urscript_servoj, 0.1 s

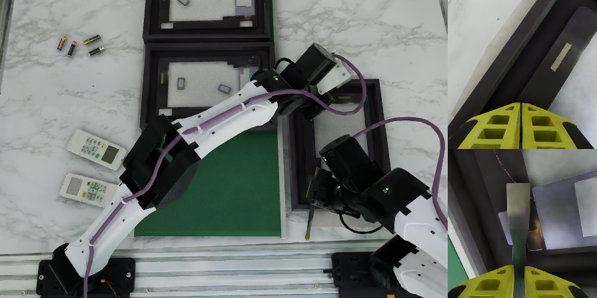R joints 35 58 30 -45 -7 53, 151 -179 46, 18 26 -95, -30 -90 -30, 8. L joints -51 146 124 -29 4 6, 383 -209 35, 32 -54 -78, -86 -51 -1, 0. Camera -1 -2 856, 30 2 -95, -2 -100 -3
servoj([0.6104, 1.0048, 0.5223, -0.7880, -0.1258, 0.9273]) # right
rq_move(233) # right
servoj([-0.8953, 2.5541, 2.1613, -0.5060, 0.0735, 0.1065]) # left
rq_move(255) # left

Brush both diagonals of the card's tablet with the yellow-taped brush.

servoj([0.6138, 1.0095, 0.5383, -0.8032, -0.1180, 0.9255]) # right
rq_move(255) # right
servoj([-0.8984, 2.5666, 2.1421, -0.5171, 0.0666, 0.0991]) # left
